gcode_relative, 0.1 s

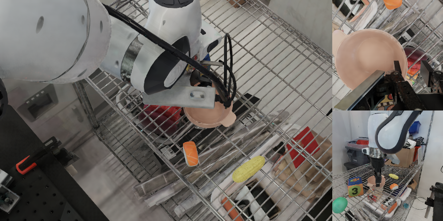R 641 34 71, 5 -6 -100, -68 73 -8, 36. Camera 342 -249 852, 29 33 -90, 75 -66 0

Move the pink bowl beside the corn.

G91 G1 X0.0 Y0.1 Z-1.7 A0.0 B0.0 C0.0 S32.2
